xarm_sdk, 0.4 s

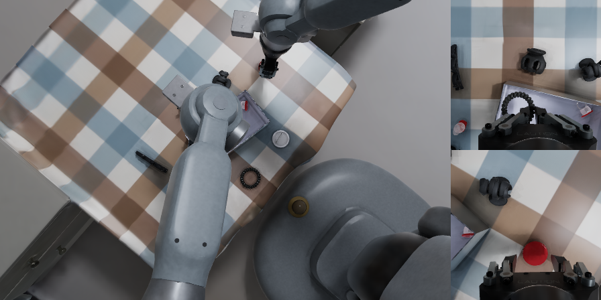R 470 -210 40, 0 0 -100, 49 -87 0, 54. L 468 9 89, 7 1 -100, 0 -100 -1, 9. Camera 373 57 952, 4 -4 -100, -76 -65 0
right.set_servo_cartesian([469.6, -210.0, 40.1, -179.9, 0.2, 29.5])
right.set_gripper_position(453)
left.set_servo_cartesian([468.3, 9.3, 88.6, -179.5, -3.8, -0.1])
left.set_gripper_position(79)

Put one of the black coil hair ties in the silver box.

right.set_servo_cartesian([469.5, -209.9, 40.1, -180.0, 0.2, 29.5])
right.set_gripper_position(458)
left.set_servo_cartesian([470.4, 9.5, 62.3, -179.6, -4.0, -1.0])
left.set_gripper_position(0)
